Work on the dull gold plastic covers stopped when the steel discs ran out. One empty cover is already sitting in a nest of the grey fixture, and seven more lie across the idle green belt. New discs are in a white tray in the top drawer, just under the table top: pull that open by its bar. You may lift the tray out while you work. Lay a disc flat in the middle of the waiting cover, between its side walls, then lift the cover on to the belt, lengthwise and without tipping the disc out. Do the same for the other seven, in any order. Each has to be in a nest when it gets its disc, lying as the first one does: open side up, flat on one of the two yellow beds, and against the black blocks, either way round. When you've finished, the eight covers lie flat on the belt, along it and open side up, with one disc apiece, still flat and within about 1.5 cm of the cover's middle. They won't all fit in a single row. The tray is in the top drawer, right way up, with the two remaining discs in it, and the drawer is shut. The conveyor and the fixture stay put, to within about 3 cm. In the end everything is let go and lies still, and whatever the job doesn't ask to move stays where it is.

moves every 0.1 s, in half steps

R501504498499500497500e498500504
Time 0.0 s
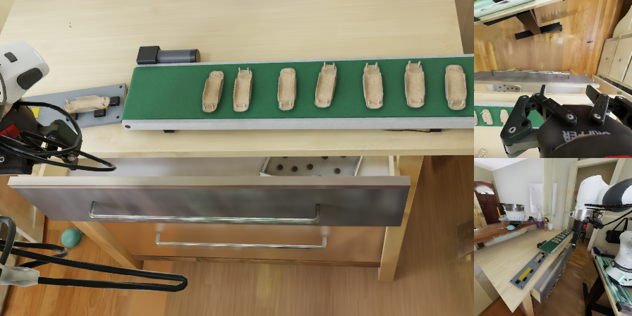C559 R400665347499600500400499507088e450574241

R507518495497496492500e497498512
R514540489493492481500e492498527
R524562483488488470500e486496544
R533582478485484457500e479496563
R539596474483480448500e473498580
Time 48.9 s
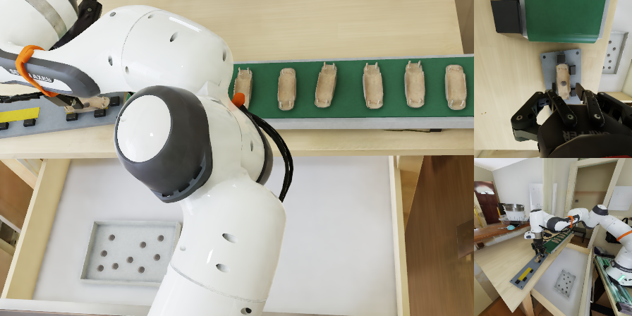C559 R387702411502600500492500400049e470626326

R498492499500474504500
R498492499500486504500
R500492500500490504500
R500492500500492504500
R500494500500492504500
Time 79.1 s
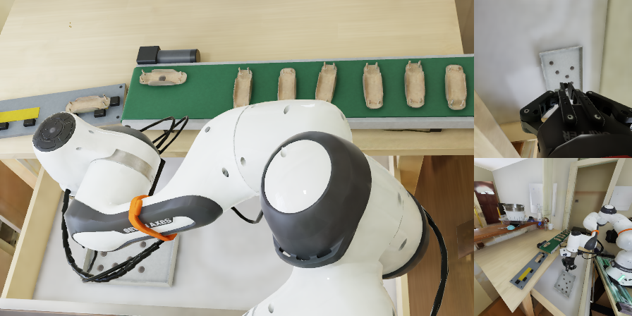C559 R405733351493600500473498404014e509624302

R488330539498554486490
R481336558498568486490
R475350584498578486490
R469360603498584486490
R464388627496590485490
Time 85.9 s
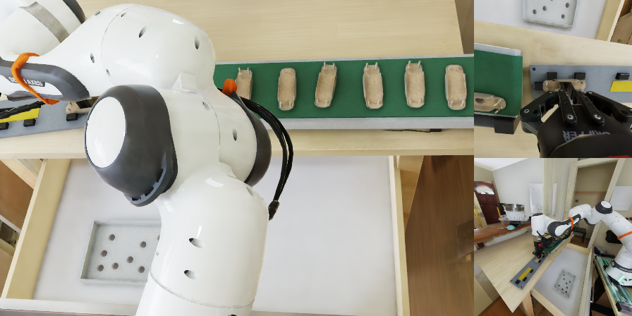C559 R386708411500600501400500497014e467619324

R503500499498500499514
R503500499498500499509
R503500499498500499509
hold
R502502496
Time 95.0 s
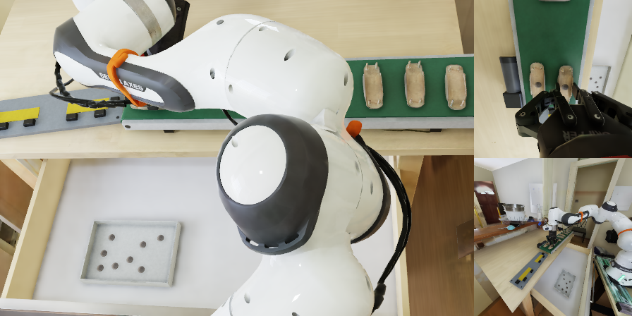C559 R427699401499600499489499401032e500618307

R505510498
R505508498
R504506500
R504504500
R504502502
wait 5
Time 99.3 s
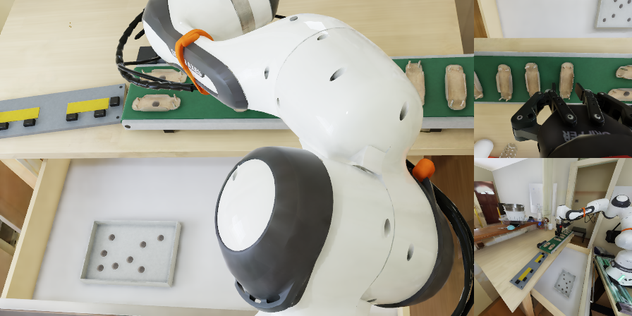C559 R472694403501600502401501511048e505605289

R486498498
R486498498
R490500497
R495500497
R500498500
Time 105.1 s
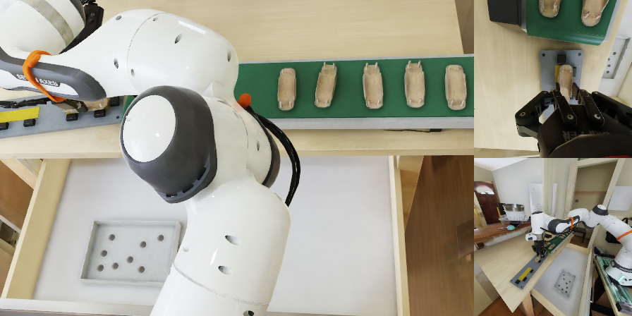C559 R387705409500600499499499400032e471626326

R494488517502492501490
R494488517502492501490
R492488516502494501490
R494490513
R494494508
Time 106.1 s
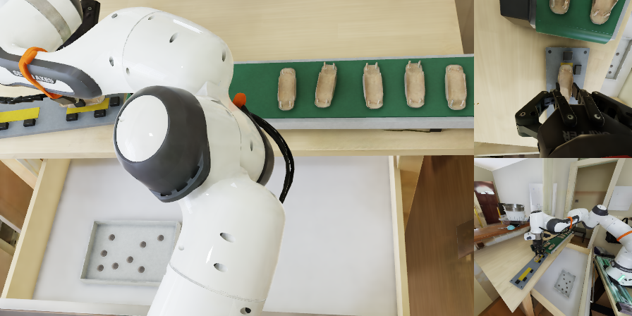C559 R385704412499600500502500400032e470626326

R504498495
R502496496
R502498496
hold
hold
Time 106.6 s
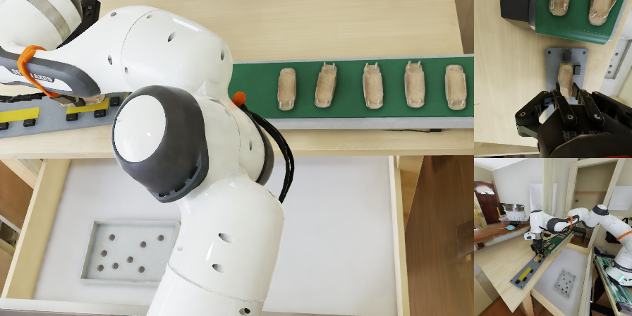C559 R386704412499600500502500400032e469626326

R502502496
R502502496
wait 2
R500514496
R500528496
R502534496
R498534499
R500520500
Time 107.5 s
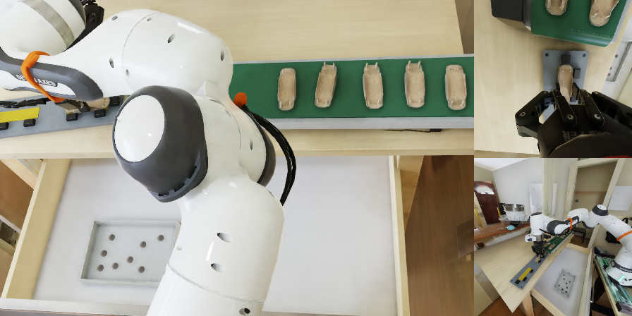C559 R387707411501600499503499400032e470626326

R501508498
R499504497
R499504497
R499504497
R499504497
R499504497
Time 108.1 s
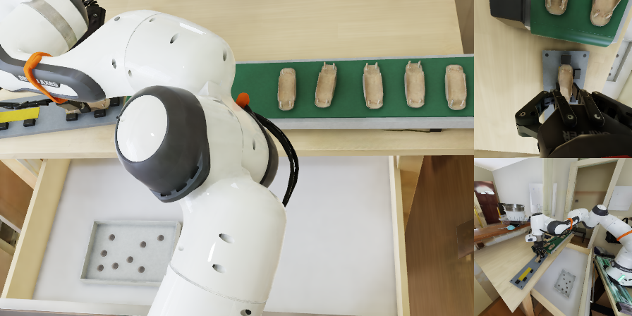C559 R387708411500600499503499400032e470626326

R499504497
R499504497
R499504497
R499504497
R499504497
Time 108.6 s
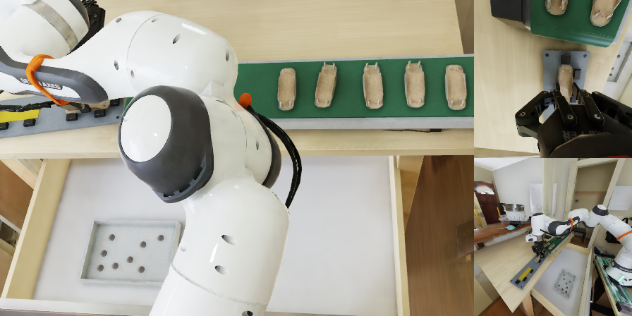C559 R387708411500600501503501400032e471626326

R499504497
R499504497
R499504497
R499504497
R499504497
R498504499
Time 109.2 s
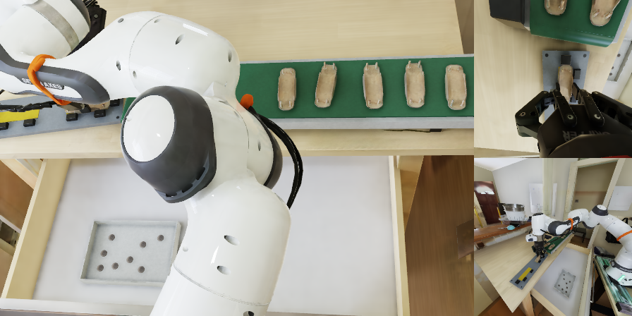C559 R387708411499600501502501400032e472627326

R498504499498500499517
R499504497498500499517
R499504497498500499517
R496498503500500500509
R499490511
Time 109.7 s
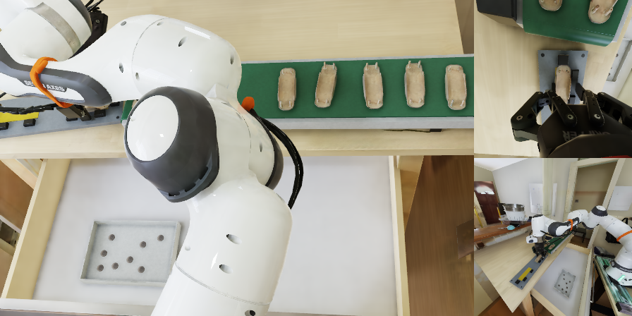C559 R387710409499600498502498400049e472628326

R500486513
R500486513
R501486512
R502490510
R501492507
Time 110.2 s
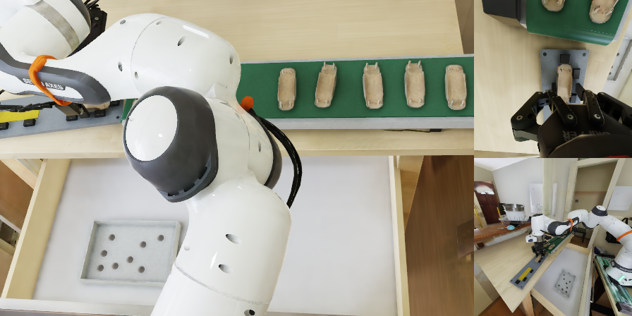C559 R386709410499600499502499400049e472628326

R503496504
R504476502
R504458500
R504422491499506497500
R504396482498514499500
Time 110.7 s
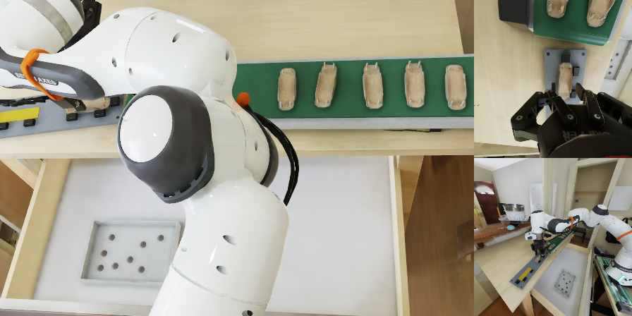C559 R386702411500600501501501400049e471625325

R501404443496550500483
R503424410496584500483
R506464381496608500485
R513496362496620498495
R512520355498626499500
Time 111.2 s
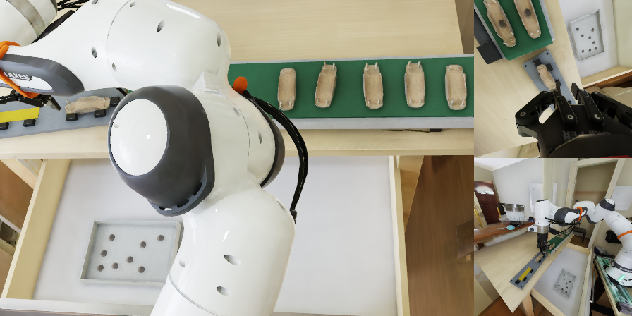C559 R384689397500600500447500415031e474614319

R513532353500628500500
R512552350500630500500
R511566348500630500500
R511606357500614500500
R510638367500600500500
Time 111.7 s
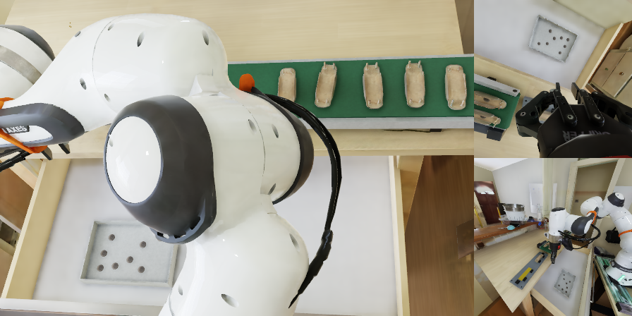C559 R382700373500600500403500478031e479604310

R510672396500566500500
R509690425500540500500
R507698448502520501500
R500698458500510504500
R492682461499504506500
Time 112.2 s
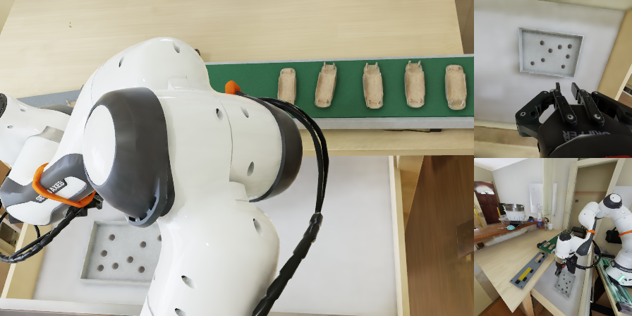C559 R387735363504600502400504500031e474607314

R487666463496502509500
R481626466496502509500
R476592475495502511500
R473554483496502509500
R473528487496502509500
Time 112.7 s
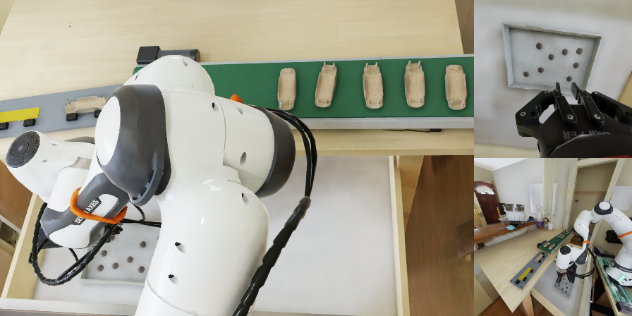C559 R388755360504600501400504500031e472618322

R473514487497502510500
R476510484498502508500
R477510482498502508500
R478510481497502507500
R481524480497502507500
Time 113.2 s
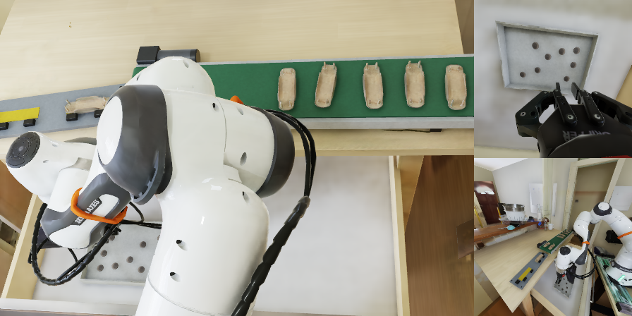C559 R386755360502600501400502501031e471619323

R487536485497500505500
R494544490
R495546496
R496532500
R494518504
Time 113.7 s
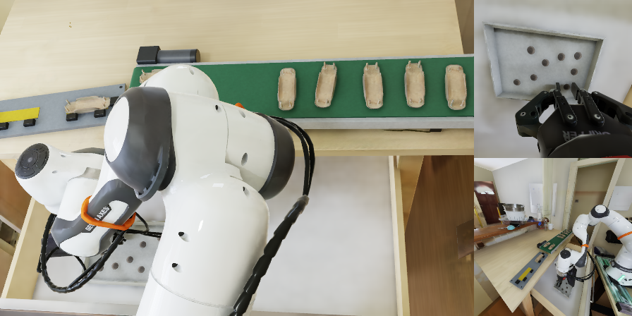C559 R386762358501600500400501500031e471624325

R494506504
R496500505
R498500504
R498500504
hold
hold
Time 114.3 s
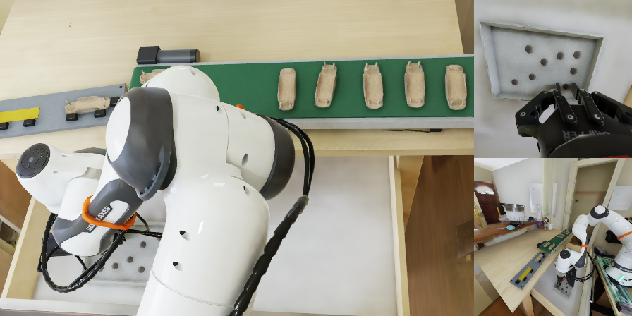C559 R385763358500600500400500500031e471625325

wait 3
R500502500
R498504499
R497506501
R497508501
R497508501
R499508502
R499506502
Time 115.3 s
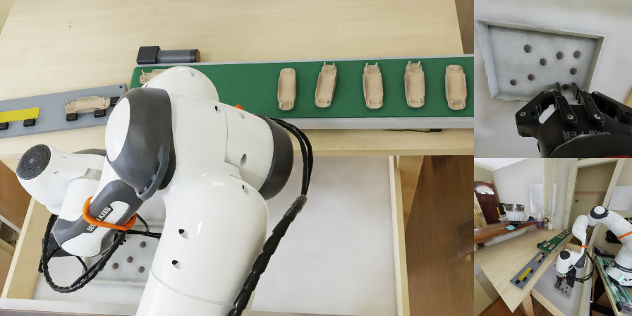C559 R385763359500600500400500500031e471625326

R499506502
R499506502
R499506502
R500506500
R500506500
R500506500500502500475
R500506500500502500475
R502506501498500499477
R504508497498500499487
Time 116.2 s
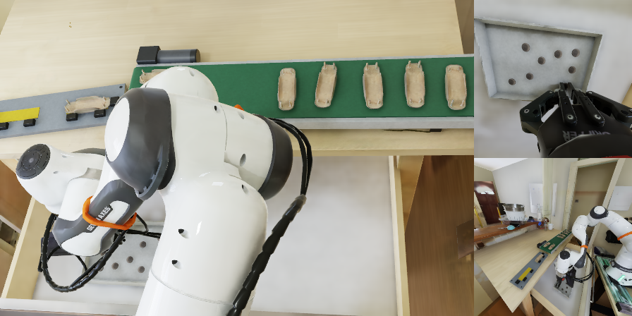C559 R384763359499600501400499501014e471625325

R504508495498500499492
R504508495498500499492
R504508495498500499492
R504508495
R504508495
R504508495
R504508495
R504488495
R504468495
R504414495
R504358495
R512310497
R528284493499494493490
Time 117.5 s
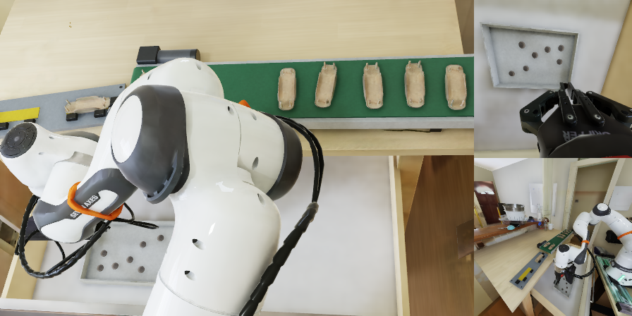C559 R379747363494600501400494504014e475620322

R538280494499490488490
R543286494500488487490
R543298507498488486490
R541308517498488486490
R539334557498488486490
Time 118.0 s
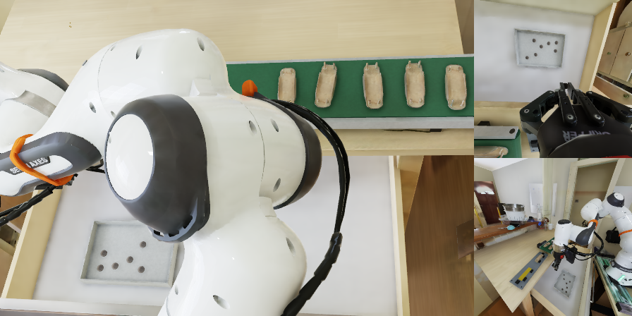C559 R381708370495600502400495503014e480604310

R534354592497488488490
R530398627494488490490
R526432650493490492490
R517472654492490494490
R507498652488490497490
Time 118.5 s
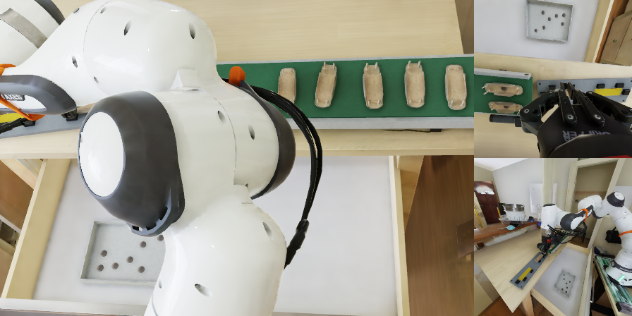C559 R387694398499600505400499502014e473605313

R499532608487490498490
R497556572487490498490
R496558531489490499490
R498548508492492498490
R499518497494492499490
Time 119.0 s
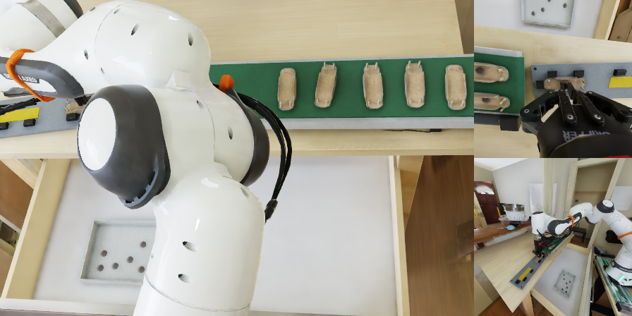C559 R387706411499600501400499501014e466617322

R500492496496492498490
R500478496498492499490
R500472496499492497490
R501474494499492497490
R502476492499492497490
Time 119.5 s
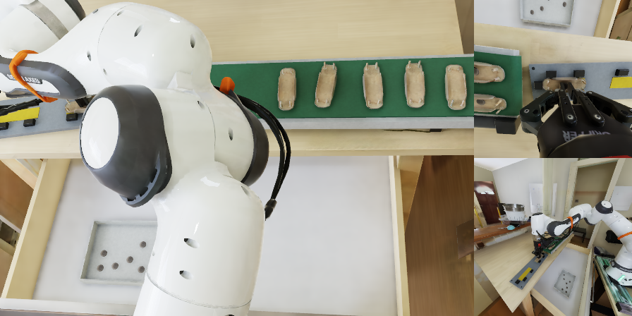C559 R386707412499600501400499501014e466618323

R504478491499492497490
R507480490497494496490
R509486491
R506490492
R503496493
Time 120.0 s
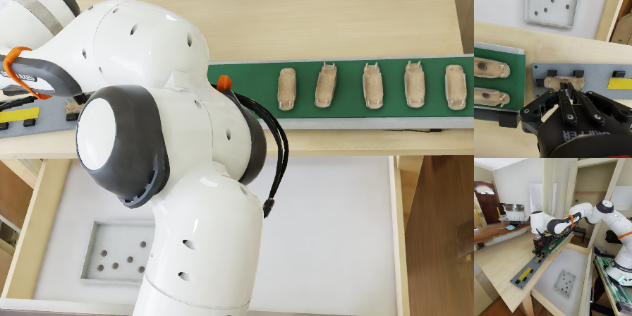C559 R387704411501600501400501497014e466617323

R501500494
R501502494
R500502496
hold
hold
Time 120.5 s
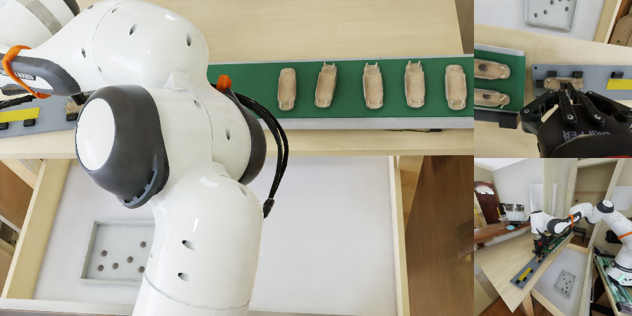C559 R387704410500600500400500498014e466617323

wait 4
R499510502
R500520504502502501490
R499524502
R496526503
R491520505
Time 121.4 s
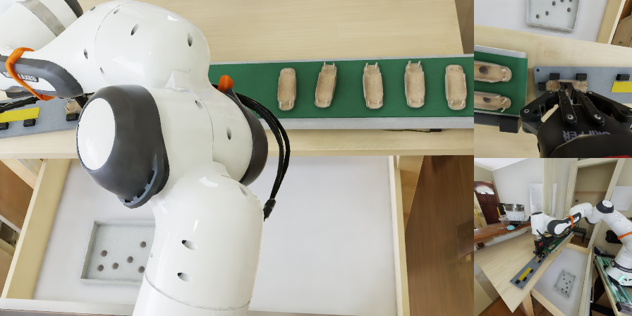C559 R388707410501600498400501498014e466617323

R488514507
R487510509
R487508509505502504490
R487508509505502504490
R489508508
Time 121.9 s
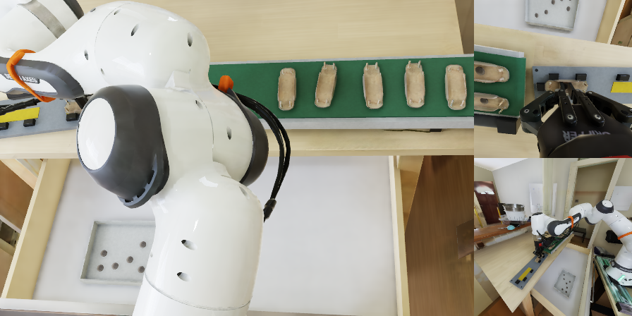C559 R387707410500600499400500498014e466617323

R493508505
R496506505
R498504504
R498502504
hold
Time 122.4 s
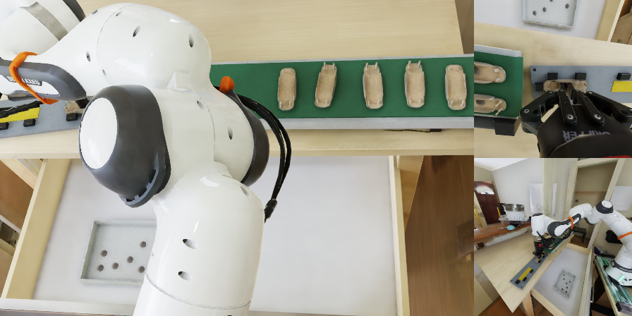C559 R387708410500600500400500498014e466618323

hold
hold
hold
R498498499500500500514
R498498499500500500509
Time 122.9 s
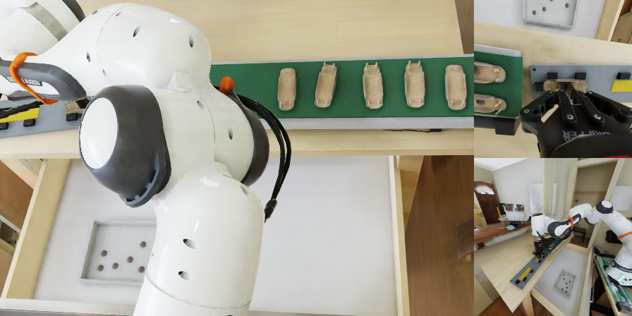C559 R387708411500600501400500499018e466618323

R500500500498500499509
hold
hold
hold
hold
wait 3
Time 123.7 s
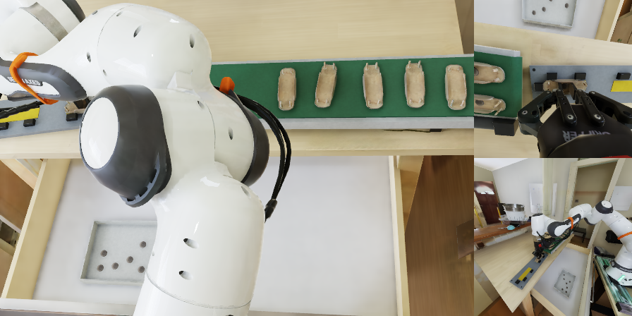C559 R387708411500600500400500499022e466618323

hold
hold
R501482498
R503466499
R501458498500496500500
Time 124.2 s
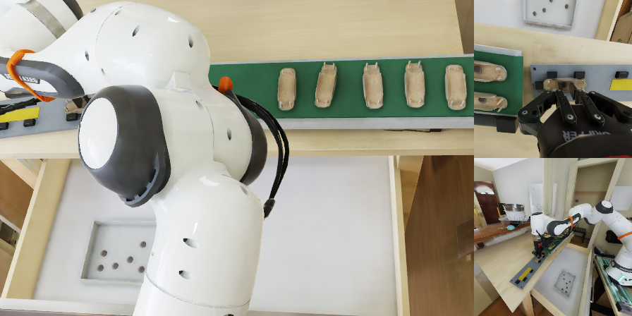C559 R386706411500600500400500499022e466618323

R501456498500492500500
R504466495500464500500
R509476495500436500500
R511484496500408500500
R512490499500392500500
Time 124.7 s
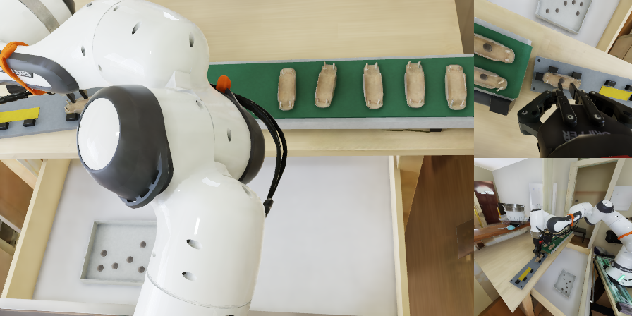C559 R386701411501600500405501469022e466618323

R509496500500382500500
R506502501499378502500
R504504500498376504526
R504504502498374504526
R504502502498382504523
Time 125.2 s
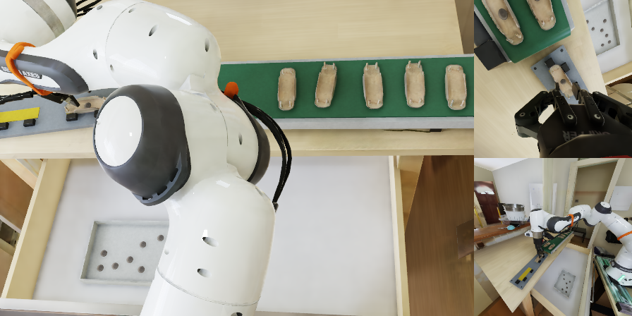C559 R387701411501600499453500412039e468621324

R503500504500388504514
R501498503500412504505
R502498501501432503500
R502496501501458503500
R502496501501474503500
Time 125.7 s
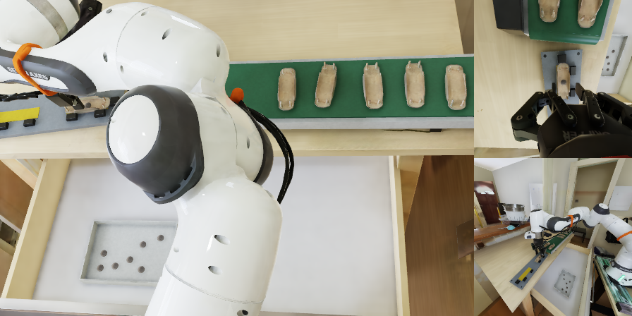C559 R387702411501600499496499400049e469624325

R502494501501486503500
R501494503503490504500
R501494503503492504500
R501494503504492502500
R502496501502494501500
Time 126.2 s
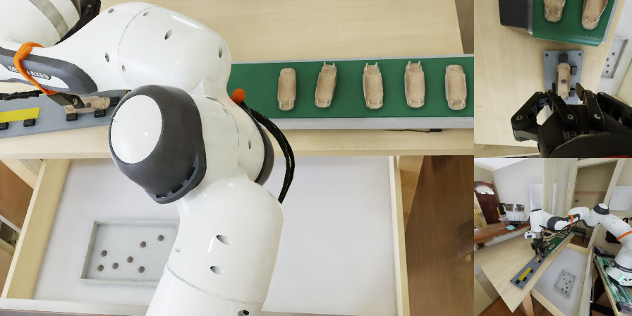C559 R387702411500600499500499400049e469624325

hold
hold
hold
hold
R499516497
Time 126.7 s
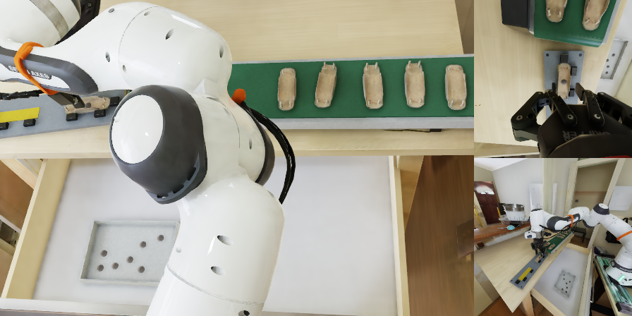C559 R387702411500600499501499400049e470624325

R497530496
R496540498
R497546501
R498536504
R497522505
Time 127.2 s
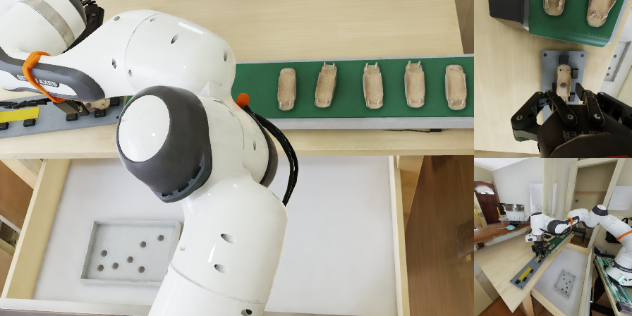C559 R387707410501600498503498400049e471627326

R497510505
R497504505
R499502506
R499502506
R500502504502502501467
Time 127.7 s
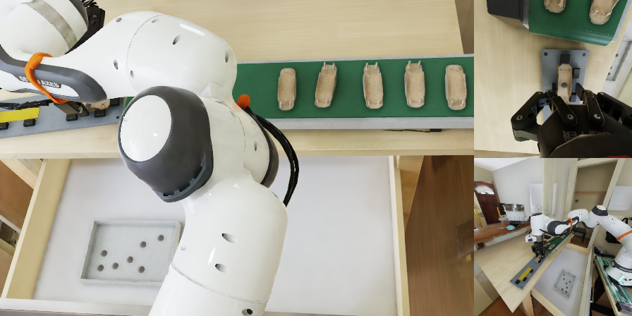C559 R386708410500600499503499400047e471627326

R501502503503502499467
R502500501503502499470
R503498499501502498480
R504498497501502498483
R504498497501502498483
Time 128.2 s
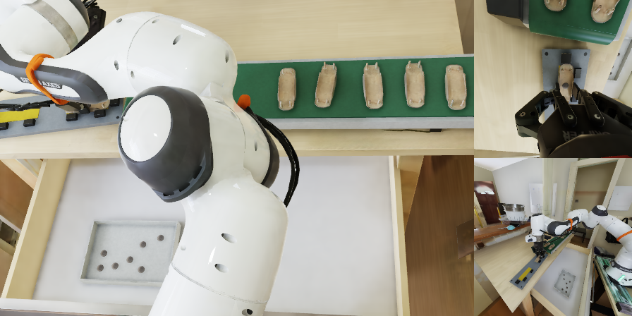C559 R386708411499600500502500400033e471627326

R503498499501500498483
hold
hold
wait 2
R500480500
R496462503
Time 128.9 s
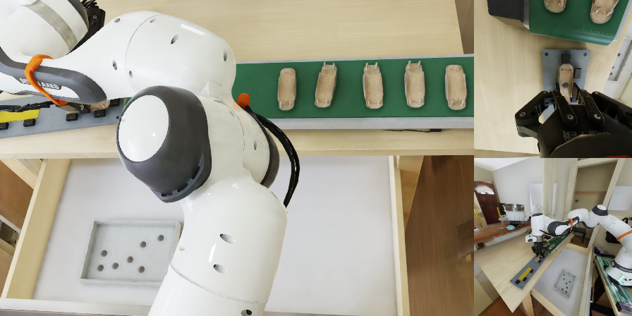C559 R386708411500600501502501400033e471626326

R504414502
R509372500
R551368500496502500490
R591380499496504500490
R640426500493504501490
